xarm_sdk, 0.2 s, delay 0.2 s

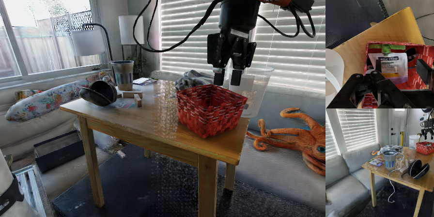R 475 -245 125, -17 -6 -98, -97 18 16, 58. Camera 102 -429 226, 62 68 -39, 73 -68 -2
arm.set_servo_cartesian([475.2, -244.8, 125.0, 170.7, -5.0, -99.6])
arm.set_gripper_position(559)

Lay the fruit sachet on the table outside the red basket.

arm.set_servo_cartesian([468.7, -239.5, 88.3, 168.7, -7.0, -98.8])
arm.set_gripper_position(562)
